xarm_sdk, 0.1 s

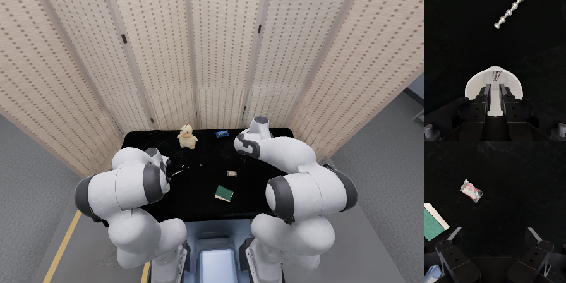R 479 -213 210, 0 0 -100, 53 -85 0, 85. L 373 331 88, -1 1 -100, -27 -96 -1, 13. Camera -120 33 1109, 63 -1 -78, -1 -100 1
right.set_servo_cartesian([479.4, -212.5, 209.6, -180.0, 0.1, 32.3])
right.set_gripper_position(849)
left.set_servo_cartesian([373.2, 330.9, 87.5, -179.6, 0.6, -15.6])
left.set_gripper_position(132)

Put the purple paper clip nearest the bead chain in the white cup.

right.set_servo_cartesian([479.2, -212.5, 209.6, -179.9, 0.0, 32.3])
right.set_gripper_position(848)
left.set_servo_cartesian([379.5, 331.8, 108.7, -180.0, 0.6, -15.6])
left.set_gripper_position(220)
